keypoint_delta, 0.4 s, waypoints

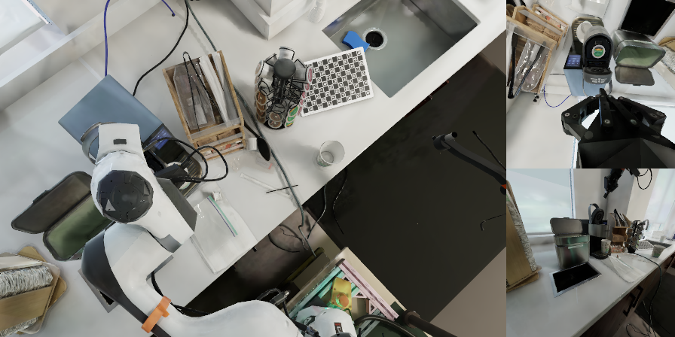R -298 708 163, -39 85 35, -66 1 -75, 0. Camera 1188, 0 98 19, 100 -1 0

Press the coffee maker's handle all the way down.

R417516567474471527468471520
